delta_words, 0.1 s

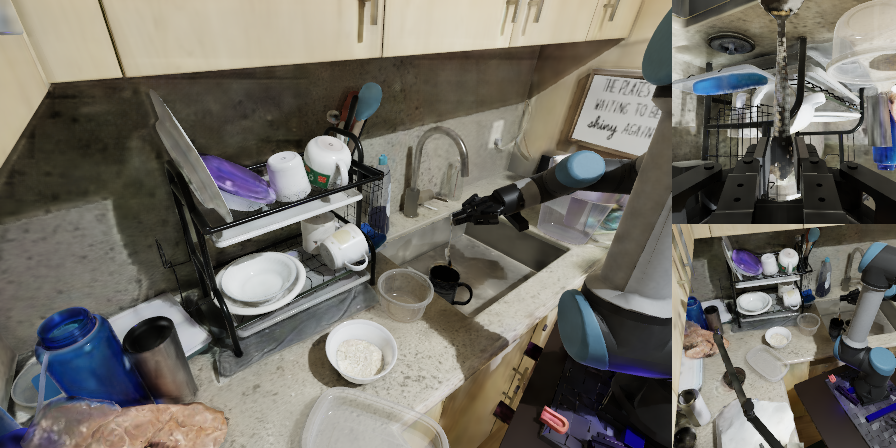R 322 441 752, -93 36 -5, 6 0 -100, 16. Camera 632, -1 52 85, 100 1 0

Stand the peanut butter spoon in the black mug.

R down 4 tipaway 0 close 16
